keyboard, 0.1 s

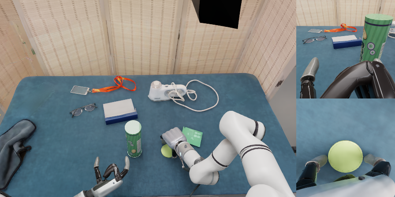R 111 922 483, 0 100 0, -45 0 89, 69, tips 13 83 134, 5 139 158, -7 76 90, -25 81 80, -43 81 72. L -124 789 370, -3 18 98, 100 0 3, 93, tips 17 69 142, 29 150 151, 30 76 89, 42 82 72, 60 82 66. Camera 937, 1 76 65, 100 -2 0

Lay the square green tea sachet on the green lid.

R> z8 L> z5
